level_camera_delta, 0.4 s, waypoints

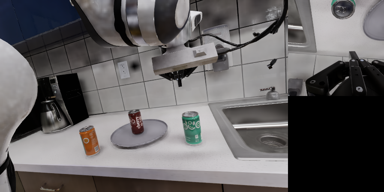R 112 60 480, 14 76 64, -98 5 17, 0. Camera 275, -3 17 99, 98 19 0

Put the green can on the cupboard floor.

R506534476500497504543
